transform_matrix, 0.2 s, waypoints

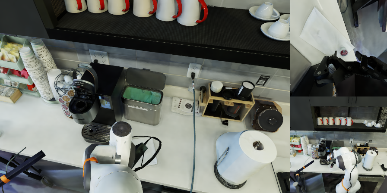R 429 220 106, 5 16 -99, -92 39 1, 77. Camera 94 3 1029, 63 16 -76, 25 -97 1
matrix: -0.382 -0.923 0.054 0.429 -0.909 0.386 0.158 0.220 -0.166 0.011 -0.986 0.106; gripper: 0.077

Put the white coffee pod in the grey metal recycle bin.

matrix: -0.285 -0.957 0.060 0.441 -0.935 0.291 0.201 0.258 -0.210 0.001 -0.978 0.095; gripper: 0.078
